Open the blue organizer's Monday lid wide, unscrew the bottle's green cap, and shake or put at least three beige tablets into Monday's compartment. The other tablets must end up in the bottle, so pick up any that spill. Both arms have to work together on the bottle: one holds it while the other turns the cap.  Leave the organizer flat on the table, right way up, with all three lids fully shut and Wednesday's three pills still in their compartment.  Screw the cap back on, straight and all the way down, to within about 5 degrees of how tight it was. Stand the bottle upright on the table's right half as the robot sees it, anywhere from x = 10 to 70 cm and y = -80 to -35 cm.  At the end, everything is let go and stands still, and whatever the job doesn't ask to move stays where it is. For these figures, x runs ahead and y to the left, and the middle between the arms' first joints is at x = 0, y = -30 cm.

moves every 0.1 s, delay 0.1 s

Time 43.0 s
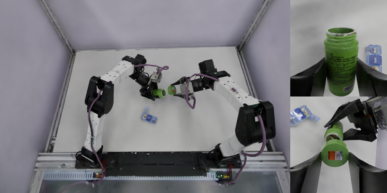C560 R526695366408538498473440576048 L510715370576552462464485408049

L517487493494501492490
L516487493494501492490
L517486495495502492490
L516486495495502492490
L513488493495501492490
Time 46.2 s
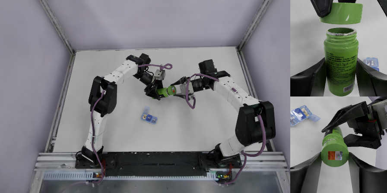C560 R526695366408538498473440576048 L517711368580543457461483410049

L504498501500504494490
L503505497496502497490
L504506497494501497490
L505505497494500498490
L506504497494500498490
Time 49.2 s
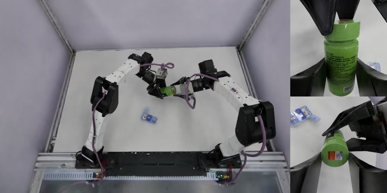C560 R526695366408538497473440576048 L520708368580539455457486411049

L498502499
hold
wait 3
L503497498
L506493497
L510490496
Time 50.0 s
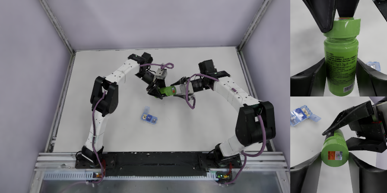C560 R526695366408538497473441576048 L520708368580540455458485411049

L513486497
L515484496
R499498500 L517481496
R499497500 L515482498504500499490
R498495500500500503490 L512483499506499498490
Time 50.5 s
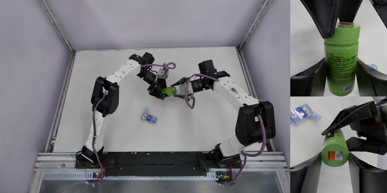C560 R526696366408540498473442576048 L521708367580540455459481411049

R498495501498502503490 L510485500509496497490
R498495500495504504490 L510485500512493495490
R498494501494506505490 L510484501515491495490
R498492503495507505490 L512482505516490493490
R499490505496508504490 L514481508517490492490
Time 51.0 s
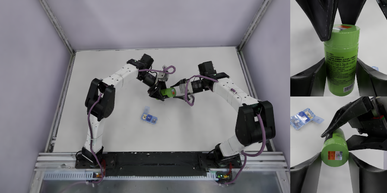C560 R526697365407537497477447582048 L521709366583543464466486407049

R500490506496508503490 L515480508517491491490
R500490505496508503490 L514481509518491492490
R500491505496508503490 L513482509518491492490
R500490505496509503490 L513482509518490492490
R500490506496509503490 L512482510518490491490
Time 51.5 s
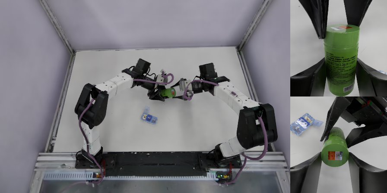C560 R525697365406534501486456589048 L521709366587544480478500402049

R500489506496509503490 L511482511519490491490
R501489507497509502490 L510482512519489492490
R501489507497509502490 L508483512519489492490
R502489508497510502490 L507484512518489492490
R502489508497510502490 L506485512518489492490
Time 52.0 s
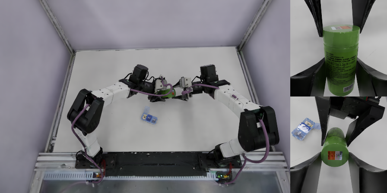C560 R525697365405531506494465594048 L521709367591542497490515402049

R502489508496510502490 L505485513518488493490
R501488508496510502490 L505485514519488493490
R502488507496510502490 L504485514519487494490
R502488507493512503490 L503485514522485493490
R502488506491514504490 L503485514525483492490
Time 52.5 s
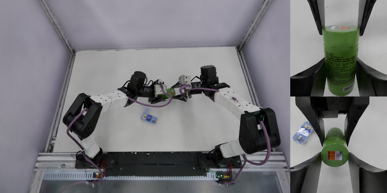C560 R525698365405530511503474597048 L521709368592537514503529404049

R502487506493512503490 L503484513521486493490
R502486507497509503490 L503483513517490495490
R502484508500507502490 L503481514513494496490
R500500500500500500490 L500500500500500500490
R500500500 L500500500
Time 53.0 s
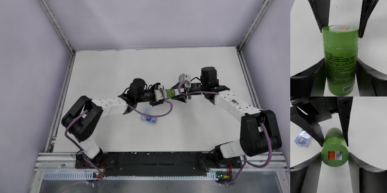C560 R525698365405529514509480598048 L521710368591532526513538408049

hold
hold
L501498502
R500498501 L501498502
R500498501 L501498502501499500529
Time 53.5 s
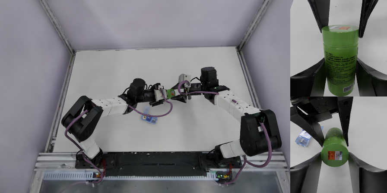C560 R525699365405529514509481598048 L521710368591533526512537408049

R500498501 L500498502501499500529
R500498501 L500498502501499500527
R500498501 L501495503503499498500
R500498501 L502493504503499498500
R500498501 L502493504503499498500
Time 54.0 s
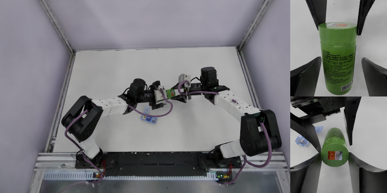C560 R525699365405529514509481598048 L520711368590535525512536407076

R500498501 L502493504503499498500
R500498501 L491487498503500498500
R500498501 L480480493
R503500503499501497490 L468477488499502500500
R505501506498503494490 L461474485496504501500
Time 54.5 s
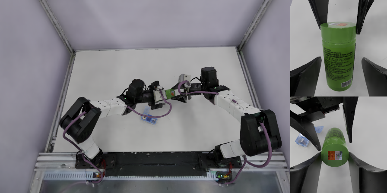C560 R525699365405530514509482598048 L518708367591533527513537408076

R506501508498503492490 L463482485493505503500
R511506512495505486490 L470503484485508507500
R515513514492507480490 L478519484478512510500
R519517515489508476490 L483526489474514511500
R521520513488509473490 L486524492473515511500
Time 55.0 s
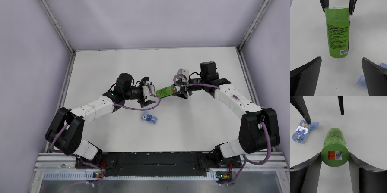C560 R527696370410540517511484598048 L506701366590537521510531405076

R524523511487509472490 L487526489471516511500
R524523509486508471490 L487526485470516510500
R524523508486508471490 L486525483469516510500
R524521508486508471490 L485523482469515509500
R525521506487508471490 L484521481469515509500
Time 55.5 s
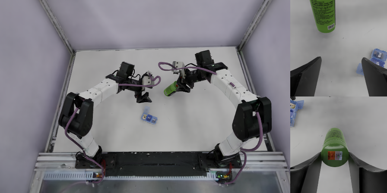C560 R533700377427566519518492598048 L503709370585552498495505400076

R526520506487508471490 L484518480468515508500
R522524502488507475490 L485513478472513506500
R518526498490506480490 L487507476476510504500
R514527493492505485490 L489502474480507502500
R511522493494505489490 L492496479483505500500
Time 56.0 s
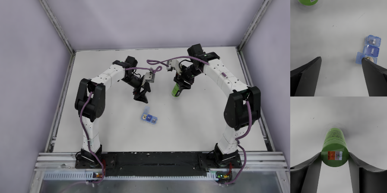C560 R539706381448584514523498597048 L499718370577559474483480404076

R508519496495504491490 L495495484485504499500
R507520496495504492490 L496496487486503499500
R506521496495503492490 L496497487486502499500
R505521496495503492490 L496496488487502499500
R505519496496503493490 L496496489487501499500
